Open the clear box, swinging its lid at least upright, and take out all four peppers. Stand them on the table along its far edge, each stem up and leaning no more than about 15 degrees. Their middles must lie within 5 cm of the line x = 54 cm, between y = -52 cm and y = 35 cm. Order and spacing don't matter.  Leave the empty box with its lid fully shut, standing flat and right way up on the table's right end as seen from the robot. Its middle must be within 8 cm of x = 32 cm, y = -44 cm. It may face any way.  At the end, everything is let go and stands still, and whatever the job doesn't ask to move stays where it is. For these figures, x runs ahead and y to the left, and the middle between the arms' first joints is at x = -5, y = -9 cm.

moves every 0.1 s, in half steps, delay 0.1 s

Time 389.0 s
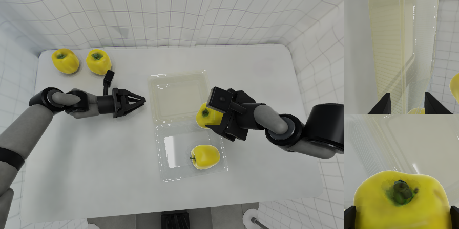C576 R536614278450583525534492594068e618529222 L487640293592534522532406510025e433567222

R550506533506522509500
R546500545510526517500
R545504540509522511500
R550508536507522510500
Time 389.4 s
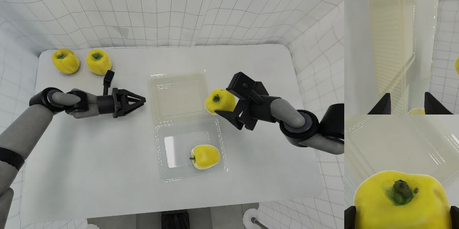C576 R544613287447575538548490587068e621528219 L487640293592534522532406510025e433567222

R548502547510524517500
R545504540507520510500
R549508538507522510500
R549504548511526515500
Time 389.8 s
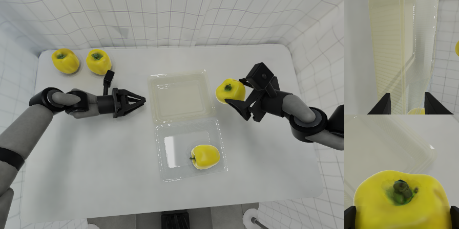C576 R551613295446567550560489579068e622529217 L487640293592534522532406510025e433567222

R546506538507520510500
R544510534506520512500
R548508549512526518500
R545510540509522511500
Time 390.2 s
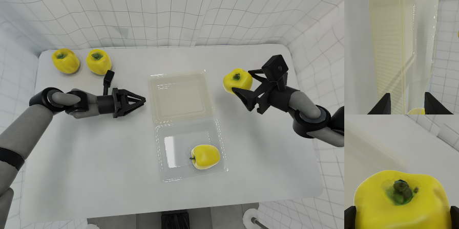C576 R559613304447557563572491569068e622532217 L487640293592534522532406510025e433567222

R537514531506520512500
R541510546512524518500
R539510538509520511500
R537518531508520513500
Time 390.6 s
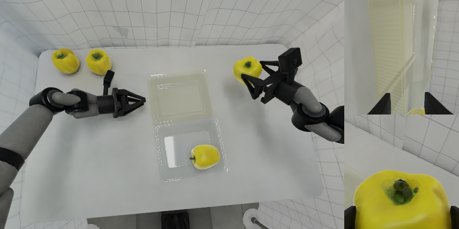C576 R568614312452547574582493557068e622538218 L487640293592534522532406510025e433567222

R540516544512526521500
R535516533508520513500
R532522528506518512500
R538518542512526518500
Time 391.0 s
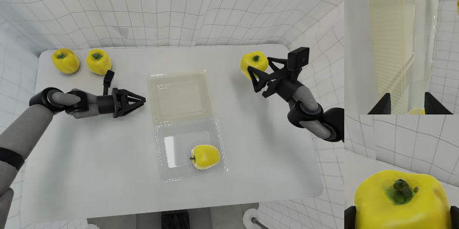C576 R574616319459537583589498545068e621545220 L487640293592534522532406510025e433567222

R548526549514532522500
R542534540514530522500
R538538537512530524500
R536538536512530524500
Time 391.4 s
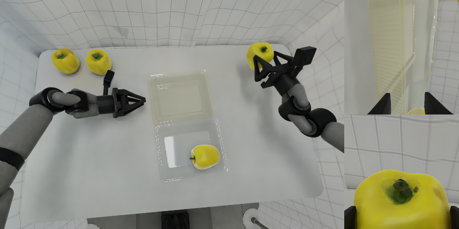C576 R583619329472522593596508527068e617557222 L487640293592534522532406510025e433567222

R532542535508520516500
R523544529503510507500
R521534525502506504500
R512520518
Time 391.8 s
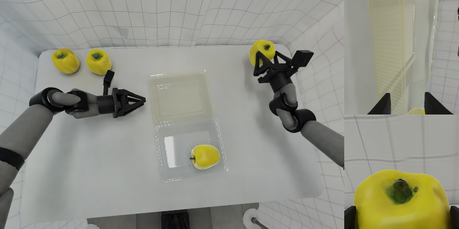C576 R590627336482515597598515515068e610569224 L487640293592534522532406510025e433567222

R506518512
R506520509
R509522509
R507518507
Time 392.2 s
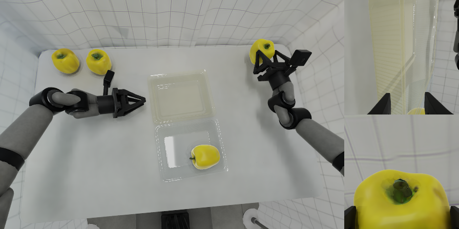C576 R592630339483513598598516515068e607572226 L487640293592534522532406510025e433567222

R503514507
R502514504
R500516500
R501516498
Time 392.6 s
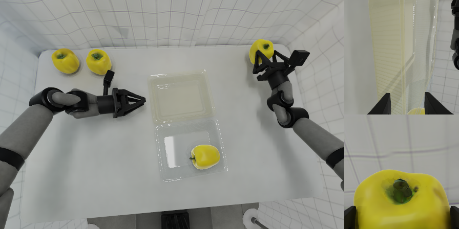C576 R592632340483513598598516515068e604574227 L487640293592534522532406510025e433567222

R501516498
R501512498
R500506500500500500522
R500502500500500500522
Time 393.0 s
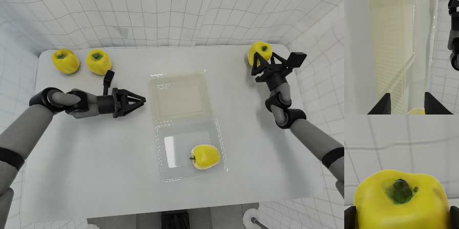C576 R592635340483514598598516515071e603576227 L487640293592534522532406510025e433567222

R503500500500500500514
hold
hold
hold
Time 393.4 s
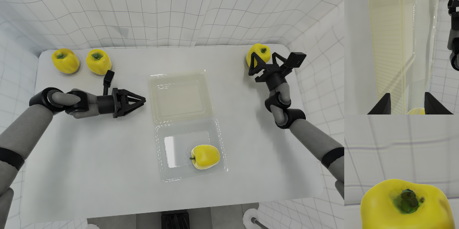C576 R592635340483514598598516515088e604575227 L487640293592534522532406510025e433567222

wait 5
R498498482
R497494463
R488492445492492494500
R484492437483484486500
R482486440481480479500
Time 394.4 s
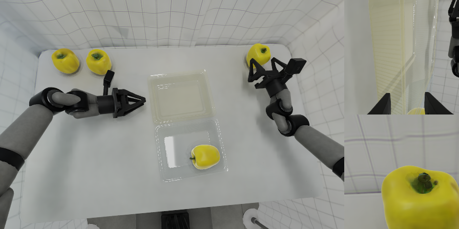C576 R589634331478518596597514519088e609571223 L487640293592534522532406510025e433567222

R481478447482478477500
R471472455483476476500
R469478453481476474500
R469480453482476477500
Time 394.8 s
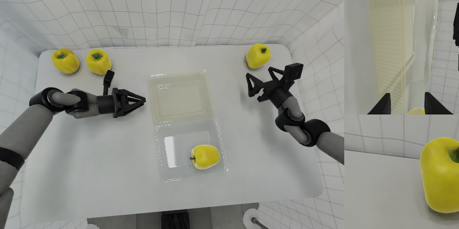C576 R583632319467535587594504534088e618557220 L487640293592534522532406510025e433567222

R468478455482476477500
R467480457482476477500
R463478459482476477500
R463480456482476477500
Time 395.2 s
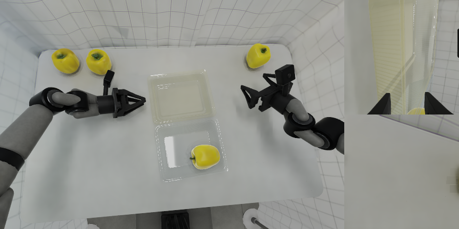C576 R575630309460553574586496550088e621545219 L487640293592534522532406510025e433567222

R462480458482476477500
R462482458481474479500
R459482458481474479500
R460484459482474477500
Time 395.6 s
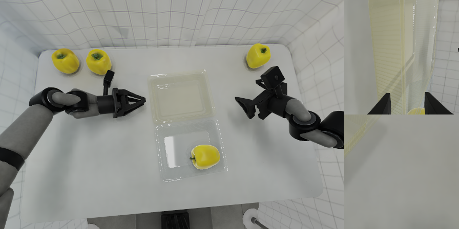C576 R568628300458570558575491565088e622536218 L487640293592534522532406510025e433567222

R457484457482474480500
R456484458482474480500
R453484459482474480500
R450486459482474480500
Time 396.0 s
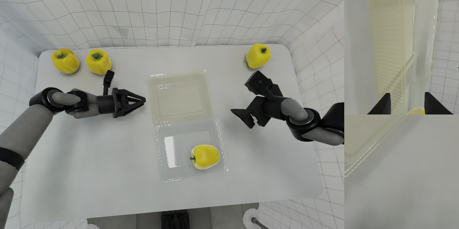C576 R561626290462583540561491579088e620531220 L487640293592534522532406510025e433567222

R450486459481472479500
R450488459481472479500
R449486461482472480500
R452490458481472482500
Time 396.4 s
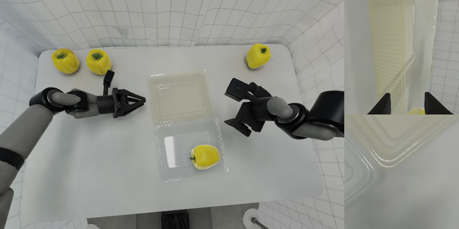C576 R554625282470593520545495589088e617530225 L487640293592534522532406510025e433567222

R453490459481472482500
R455492460482472480500
R454492462482472480500
R456494461482474480500
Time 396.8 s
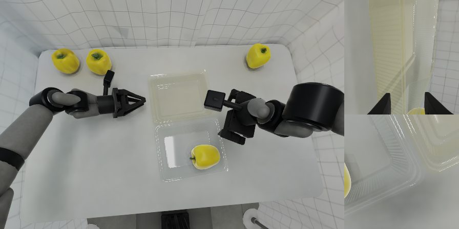C576 R546624273482598501527504596088e611530233 L487640293592534522532406510025e433567222

R461496465484474478500
R464500464482474477500
R463500466481474479500
R465502467482472480500
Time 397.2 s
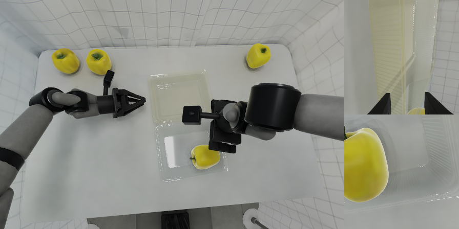C576 R538624264499599484511516598088e600531242 L487640293592534522532406510025e433567222

R467506467484472478500
R472510467484474478500
R473512473484476481500
R483508486491484486500
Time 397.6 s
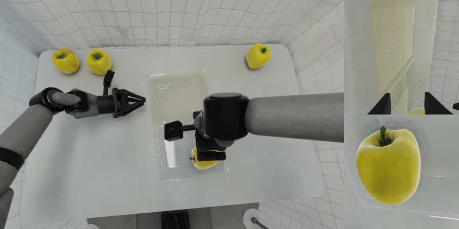C576 R533626256517594471497529596088e586530250 L487640293592534522532406510025e433567222

R490510490496488492500
R497514490497490493500
R503516490497494493500
R496512492498494496500
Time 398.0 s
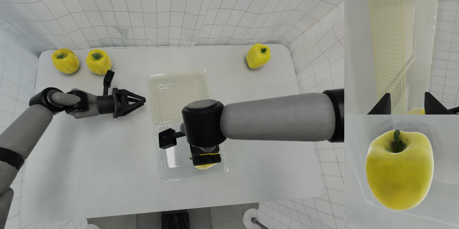C576 R532629254525592469492534594088e578530253 L487640293592534522532406510025e433567222

R497512493497494498500e477494505
R499512492497494498500e478494504
R498508496498496496500
R496508499500496497500
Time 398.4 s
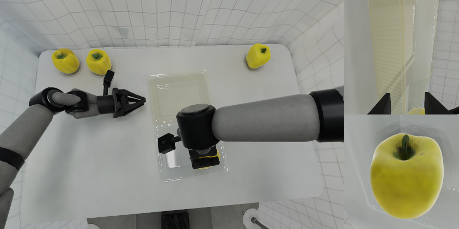C576 R532631252528590467490537592088e575530253 L487640293592534522532406510025e433567222

R499508494
R499504494
hold
hold
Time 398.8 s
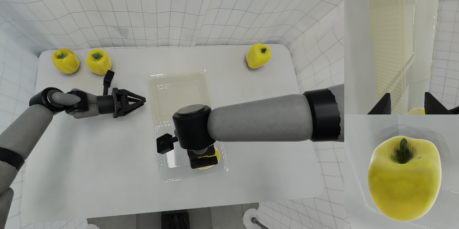C576 R532632252529590467489537592088e573531254 L487640293592534522532406510025e433567222

hold
R502514497501500498500
R507528493500504497500
R514534491500508497500
R514534491500508500500
R513532489500506500500
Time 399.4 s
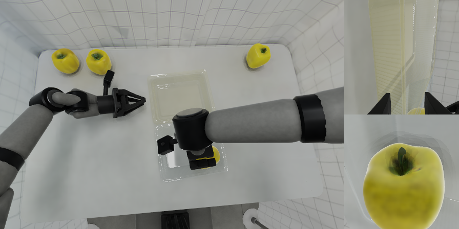C576 R532637250529589466492538592088e574535254 L487640293592534522532406510025e433567222

R516534492
R513528492
R512524494
R510516497
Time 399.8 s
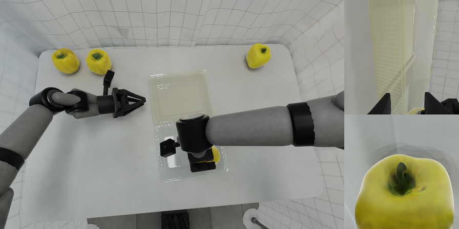C576 R534643248528589465493538592088e575540253 L487640293592534522532406510025e433567222

R509510501
R506506502502500501495
R506504502503500500495
R506502502501502498492e496492502
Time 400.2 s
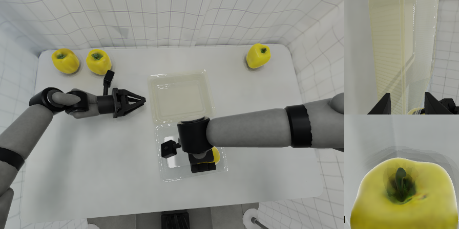C576 R534644247528589465494538592085e575541253 L487640293592534522532406510025e433567222

R504500501500500500492e494490501
R502500504500500500492
R498498506502500501492
R498498503502500501492
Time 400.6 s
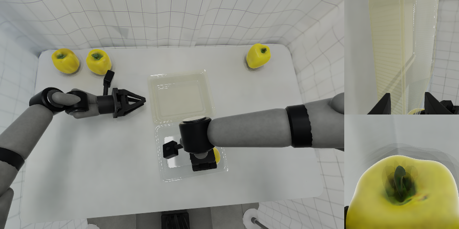C576 R536645247528589465494538592074e575540253 L487640293592534522532406510025e433567222

R500498500500500500492
R502500501500500500492
R502500501500500500492
R500500500500500500495
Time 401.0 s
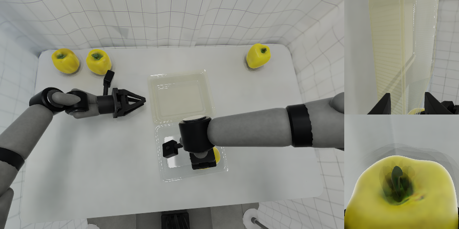C576 R535645247528589465494538592069e575540253 L487640293592534522532406510025e433567222

R501500498500500500495
R500488500500500500506
R500476500
R501452498500500507500
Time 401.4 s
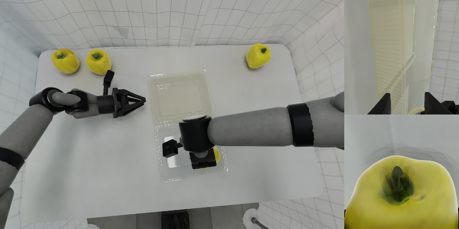C576 R535644248528590466494537593069e576538253 L487640293592534522532406510025e433567222

R504436498498502516500
R506434505499502526500
R508438506499502529500
R512440501498502530500
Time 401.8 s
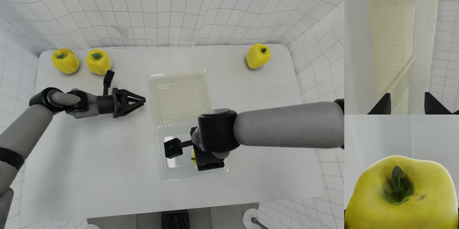C576 R535632247515592465488537592069e584528250 L487640293592534522532406510025e433567222

R508440503498502530500
R509464504500502517500
R506488505
hold
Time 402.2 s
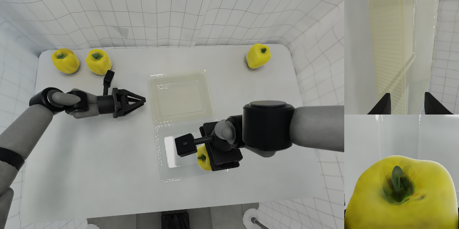C576 R536623248500593464484535592069e595519243 L487640293592534522532406510025e433567222

R498500496
R498500496
R498500496
hold
hold
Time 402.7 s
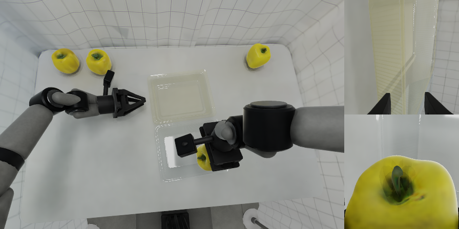C576 R536623248500593464483535592069e596519242 L487640293592534522532406510025e433567222

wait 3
R505496521506510509500
R511492543514522518500
R524490559520530520500
R525492555518528520500
R522492555518528520500
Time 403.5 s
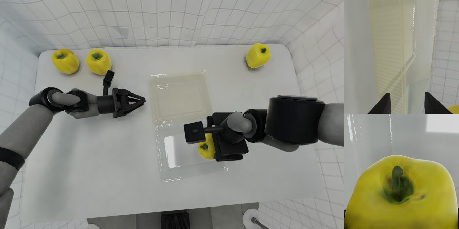C576 R538621256484595475491524597069e603518237 L487640293592534522532406510025e433567222

R522492558518528520500
R524496559518528520500
R524498562518530520500
R529500565518530520500
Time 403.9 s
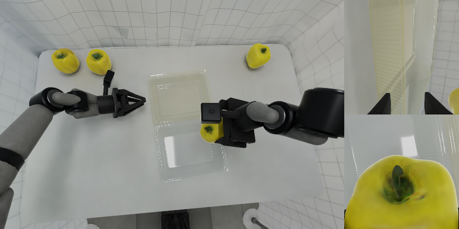C576 R539619268465593492505511599069e610518230 L487640293592534522532406510025e433567222

R534502566518530520500
R534504566516530519500
R532506565516530519500
R529506565519530518500
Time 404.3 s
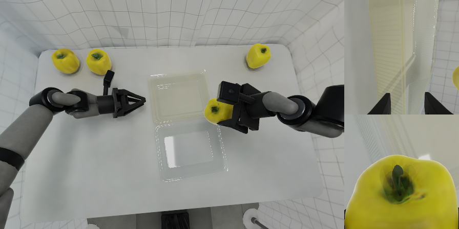C576 R543618281451587511523500597069e614521226 L487640293592534522532406510025e433567222

R531508564516530519500
R531510564516528519500
R533512568518528520500
R531514564518530520500
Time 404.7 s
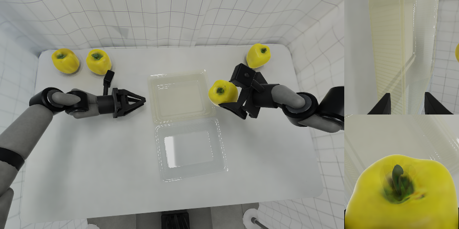C576 R547618294442575532541493591069e616526225 L487640293592534522532406510025e433567222

R530518561516530519500
R525518557515528521500
R522518558516528522500
R521520557518528520500
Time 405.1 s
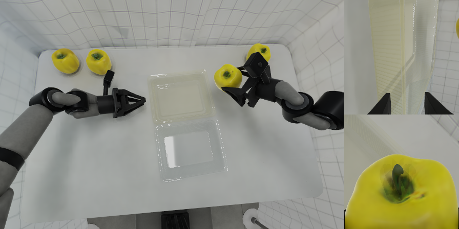C576 R552620307440561552559489580069e616535227 L487640293592534522532406510025e433567222

R520524554515526521500
R519526553515526521500e491570506
R519526553516528522500e487574505
R516534543515528521500
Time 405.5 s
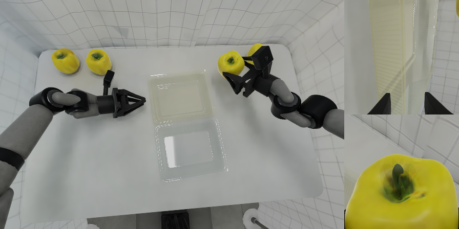C576 R555622320443543570574490567069e614547228 L487640293592534522532406510025e433567222

R515538538513526519500
R512532541516526522500
R514532542516528522500
R511540540509518514500
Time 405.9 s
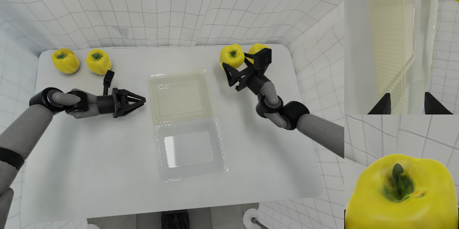C576 R559627329452525584586495551069e608561230 L487640293592534522532406510025e433567222

R507546532503508507500
R505534531
R502518521
R500514517
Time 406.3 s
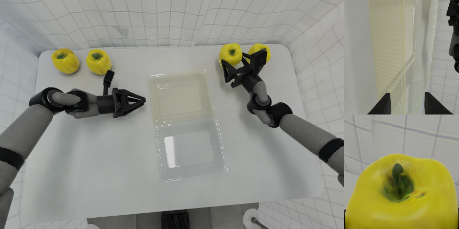C576 R561635336456520587589498545069e601571232 L487640293592534522532406510025e433567222

R505520513
R506518512
R501520506
R500514507
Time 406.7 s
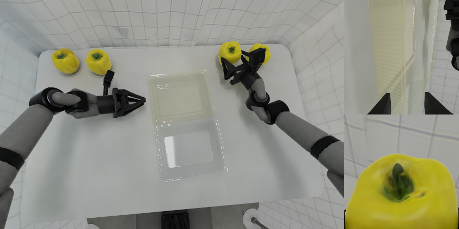C576 R561637339456520588589497545069e597574234 L487640293592534522532406510025e433567222

R501512506
R502512501
R503516500
R503516500
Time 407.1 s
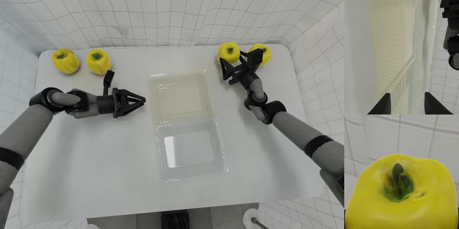C576 R561639339456520588589497546069e595575234 L487640293592534522532406510025e433567222

R502510501
R502504501500502500521
R504502501500502500521
R504502501500502500513
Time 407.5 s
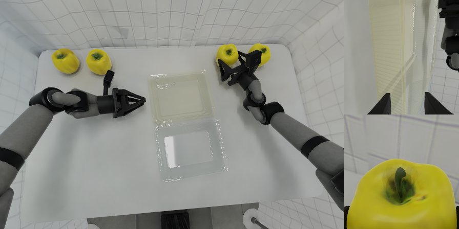C576 R561641339456520588589497546081e594576234 L487640293592534522532406510025e433567222

R504504501
R504504501
R503504500
hold
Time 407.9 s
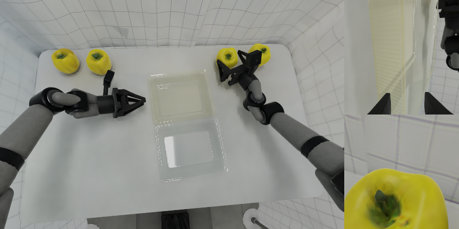C576 R561641339456520588589497545088e594576234 L487640293592534522532406510025e433567222

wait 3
R512486477 L506510505
R523470455 L513520509500502500500
R533452455 L523516509
R539440466 L530504509
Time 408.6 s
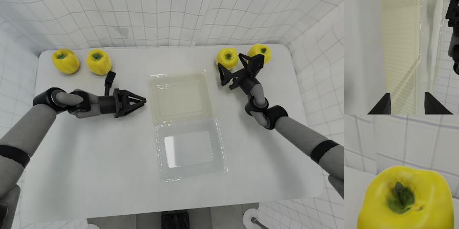C576 R562638333455520587589498546088e600573231 L487644293591535521533406511025e435568223

R526438477 L524502508
R519430487 L523502506
R517430487 L521502505
R517426487 L523502506
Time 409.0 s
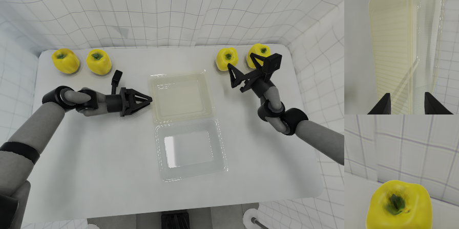C576 R566626328456519588589498545088e610562227 L492644294592534521533406510025e437570225

R513450495 L518502503
R512452497 L512502501501500498495
R506442492 L503502500500500500495
R505428489 L504502498
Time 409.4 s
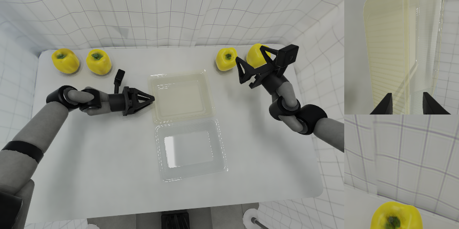C576 R567615326456519588589498545088e615553226 L494644295592534521533406510021e438570225

R512444501 L506500499
R510446503 L504496501508502496495
R504444495 L506492499516504492495
R502430494 L504488498518506488500
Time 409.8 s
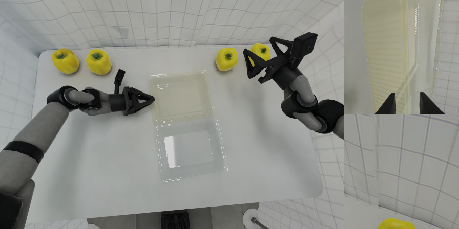C576 R567603325456520588589498545088e618543224 L495644295592532521531405507016e438570225

R508442503 L498492499510504493500
R508450503 L494492501509502494500
R502458497 L498488503513502492500
R500454497 L494490501512500494500
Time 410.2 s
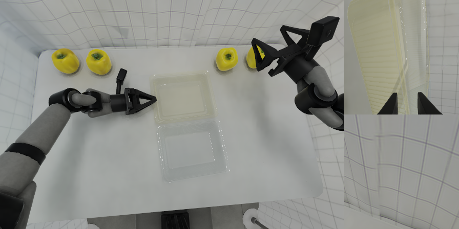C576 R568592326456520588589498545088e620536221 L496642295595524520525403497015e438571224

R503454502 L496492499511500495500
R504466501 L497492500509502494500
R503476500 L497494500508502496500
R501486498 L496486502516500492495
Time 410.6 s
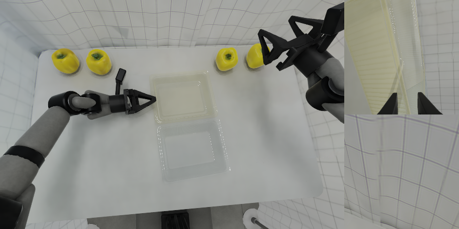C576 R568584326456519588589497545088e621531220 L496640295596519521522403490015e437572223

R500494497 L497484500521500488495
L496488495518502488500
L495492496510502493500
L497490500510500493500
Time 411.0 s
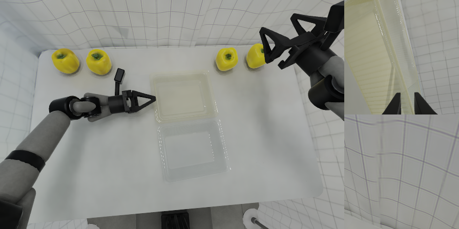C576 R568583326456519588589497545088e621530219 L496638295597510521514403479010e437573221

L496486502516500492500
L498488496517500490500
L496488495515500489500
L497492498510500493500
